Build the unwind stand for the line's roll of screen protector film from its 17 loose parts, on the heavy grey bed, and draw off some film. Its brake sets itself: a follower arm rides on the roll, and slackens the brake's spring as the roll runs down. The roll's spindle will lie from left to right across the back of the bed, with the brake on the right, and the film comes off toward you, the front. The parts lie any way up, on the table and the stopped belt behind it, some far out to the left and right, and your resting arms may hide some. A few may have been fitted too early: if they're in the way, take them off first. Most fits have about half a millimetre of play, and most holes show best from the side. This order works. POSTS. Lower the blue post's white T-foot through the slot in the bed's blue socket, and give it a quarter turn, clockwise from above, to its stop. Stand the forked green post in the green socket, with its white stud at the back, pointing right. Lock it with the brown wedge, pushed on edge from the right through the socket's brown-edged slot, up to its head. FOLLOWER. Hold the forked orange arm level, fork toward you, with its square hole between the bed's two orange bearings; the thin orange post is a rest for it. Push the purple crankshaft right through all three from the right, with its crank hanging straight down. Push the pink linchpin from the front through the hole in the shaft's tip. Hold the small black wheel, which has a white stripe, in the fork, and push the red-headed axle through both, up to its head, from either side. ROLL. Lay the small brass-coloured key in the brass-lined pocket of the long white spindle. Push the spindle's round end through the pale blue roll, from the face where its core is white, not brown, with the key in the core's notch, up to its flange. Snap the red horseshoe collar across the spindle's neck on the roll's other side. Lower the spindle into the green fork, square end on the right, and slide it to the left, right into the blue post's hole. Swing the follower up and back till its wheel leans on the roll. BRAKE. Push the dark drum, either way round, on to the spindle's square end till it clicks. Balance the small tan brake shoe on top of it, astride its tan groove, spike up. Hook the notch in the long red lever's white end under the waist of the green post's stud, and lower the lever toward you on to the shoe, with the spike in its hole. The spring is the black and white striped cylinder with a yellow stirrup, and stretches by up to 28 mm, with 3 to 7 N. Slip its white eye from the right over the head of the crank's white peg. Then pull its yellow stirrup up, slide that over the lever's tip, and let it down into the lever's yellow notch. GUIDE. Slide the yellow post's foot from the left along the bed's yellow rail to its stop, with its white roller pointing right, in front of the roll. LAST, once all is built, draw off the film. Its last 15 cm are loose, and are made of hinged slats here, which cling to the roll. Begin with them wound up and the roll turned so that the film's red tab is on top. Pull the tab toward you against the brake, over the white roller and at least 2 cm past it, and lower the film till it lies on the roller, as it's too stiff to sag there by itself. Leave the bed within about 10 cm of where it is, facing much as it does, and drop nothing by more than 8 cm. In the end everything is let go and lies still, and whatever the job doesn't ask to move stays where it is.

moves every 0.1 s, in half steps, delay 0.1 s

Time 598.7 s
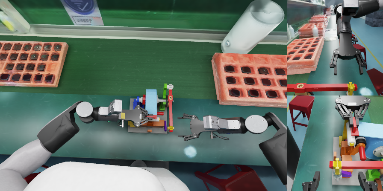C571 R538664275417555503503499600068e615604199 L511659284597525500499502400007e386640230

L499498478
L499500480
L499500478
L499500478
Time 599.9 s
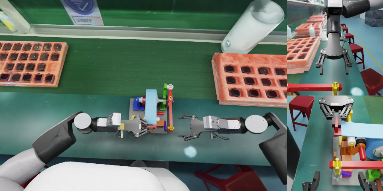C571 R538664275417555503503499600068e615604199 L511659274597525500499502400007e383637224

L501500486
L501500486
L499500486
L499500486
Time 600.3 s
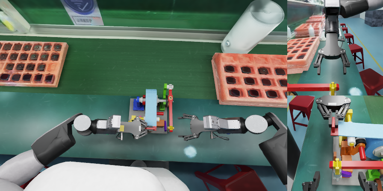C571 R538664275417555503503499600068e615604199 L511660272597525500499502400007e382636223

L501500488
L501500488
L501500486
L499500486
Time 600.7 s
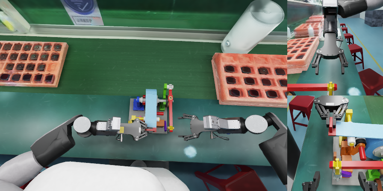C571 R538664275417555503503499600068e615604199 L511660271597525500499502400007e382635222

L499500486
L501500486
L501500488
L499500490
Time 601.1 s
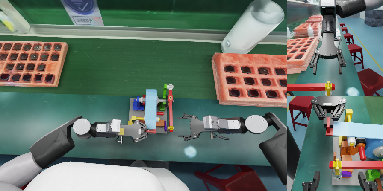C571 R538664275417555503503499600068e615604199 L511660269597525500499502400007e381635221

L500500492
L502500494
L502500494
L502498494
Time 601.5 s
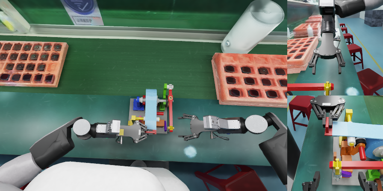C571 R538664275417555503503499600068e615604199 L510660269597525500499502400007e381635221

L500498496
L500498496
hold
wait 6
L502500500498502500524
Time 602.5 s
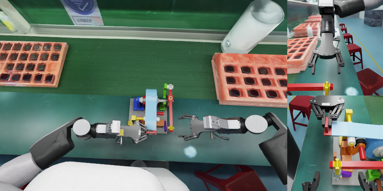C571 R538664275417555503503499600068e615604199 L510660268597525500499502400007e381635221

L502500502498502500524
L500498508500500500519
L499500514
L499500514
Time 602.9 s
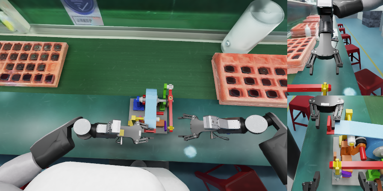C571 R538664275417555503503499600068e615604199 L511660268597525498497501400029e381635221

L499500514
L499502512504498502500
L499506510508498502500
L498506508506498500500
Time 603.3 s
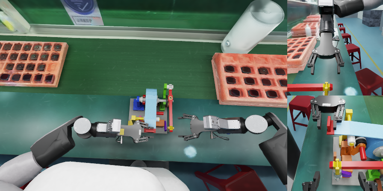C571 R538664275417555503503499600068e615604199 L511660269597526498498502400029e381635222

L500506504506500500500
L498510506508500502500
L500506506506498500500
L498508506506498500500
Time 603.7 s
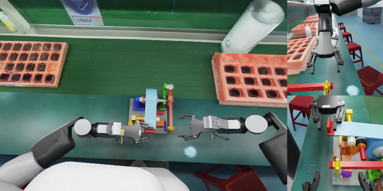C571 R538664275417555503503499600068e615604199 L511661269597526499497507400029e381635221

L498510504508498500500
L498508506508498502500
L500504506
L498502506
